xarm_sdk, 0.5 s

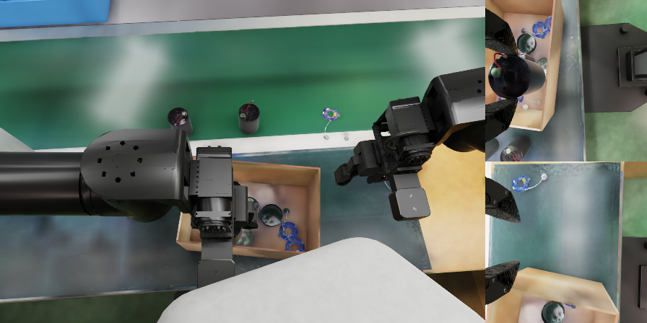R 363 -241 170, 0 0 -100, -1 100 0, 54. L 270 51 240, -1 0 -100, 6 100 0, 59. Camera 148 28 861, 38 -2 -93, -7 -100 0
right.set_servo_cartesian([362.6, -240.8, 170.0, -179.8, -0.1, -179.3])
right.set_gripper_position(500)
left.set_servo_cartesian([270.0, 51.5, 240.2, -179.8, -0.5, 176.4])
left.set_gripper_position(542)

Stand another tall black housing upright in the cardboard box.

right.set_servo_cartesian([375.7, -268.3, 158.2, -179.8, -0.2, -188.5])
right.set_gripper_position(491)
left.set_servo_cartesian([270.2, 19.8, 240.4, -180.0, -0.3, 174.4])
left.set_gripper_position(474)
